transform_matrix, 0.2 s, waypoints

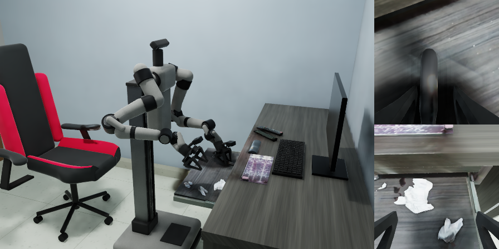R 398 -302 138, 84 -3 -54, -4 -100 0, 89. L 453 5 13, 55 -25 -80, -40 -92 1, 40. Base. Camera 825 -1692 877, -32 88 -34, 94 34 0
right matrix: 0.538 -0.035 0.842 0.398 -0.016 -0.999 -0.032 -0.302 0.843 0.003 -0.538 0.138; gripper: 0.089
left matrix: 0.735 -0.398 0.549 0.453 -0.310 -0.917 -0.250 0.005 0.603 0.013 -0.798 0.013; gripper: 0.040
base: 0.000 0.000 0.000

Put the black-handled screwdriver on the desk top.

right matrix: 0.537 -0.036 0.843 0.398 -0.015 -0.999 -0.033 -0.302 0.844 0.005 -0.537 0.138
left matrix: 0.735 -0.396 0.550 0.455 -0.309 -0.918 -0.247 0.007 0.603 0.011 -0.798 0.013; gripper: 0.042
